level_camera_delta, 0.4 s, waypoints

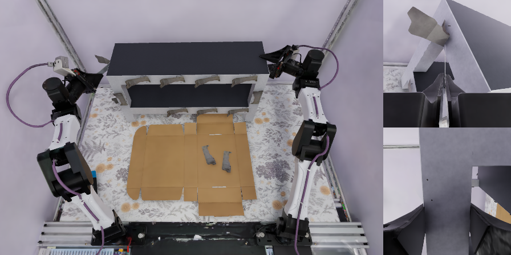R 269 672 727, -81 -1 58, -1 100 0, 50. L -384 667 660, 34 0 94, 82 -50 -30, 2. Camera 977, -2 85 52, 100 2 0

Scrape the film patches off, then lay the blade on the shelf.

R500504500499500499458 L502502486506500517498
